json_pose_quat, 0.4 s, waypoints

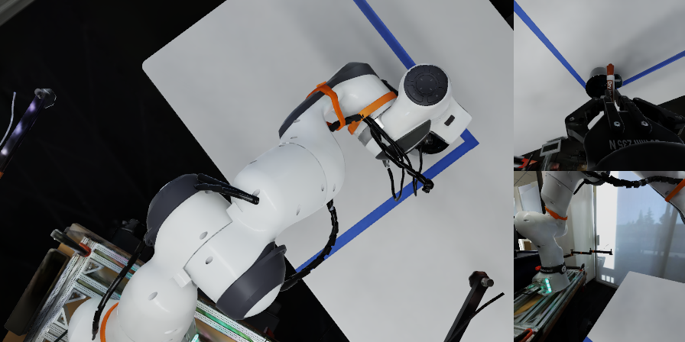R 656 -257 167, 14 -19 -97, 83 55 1, 17. Camera 264 -68 1533, 9 4 -100, 49 -87 1
{"arm": {"position": [0.656, -0.257, 0.167], "rotation": [0.105, 0.470, 0.875, -0.052], "gripper": 0.017}}

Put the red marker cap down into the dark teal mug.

{"arm": {"position": [0.669, -0.304, 0.183], "rotation": [0.184, 0.472, 0.856, -0.101], "gripper": 0.000}}
